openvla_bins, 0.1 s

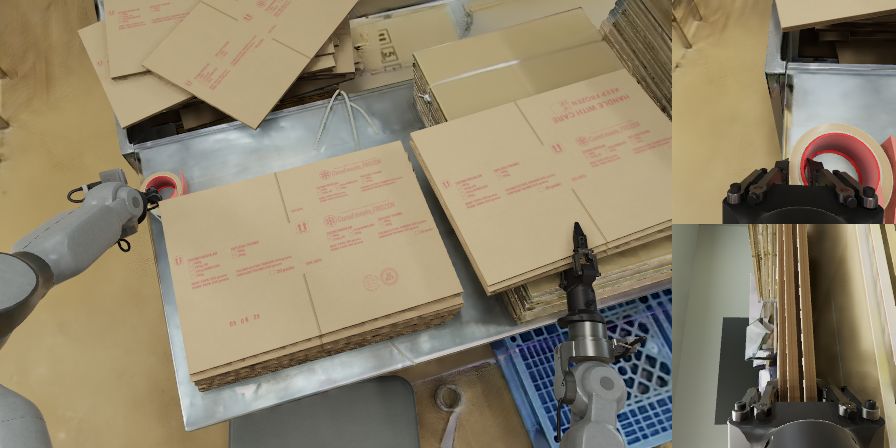R 470 14 963, 10 -90 43, 2 43 90, 36. L -459 -71 1182, -18 -17 97, 95 -29 12, 20. Camera 1096, 0 -38 -92

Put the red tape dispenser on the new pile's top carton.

128 128 128 128 128 128 0 128 128 128 128 128 128 0
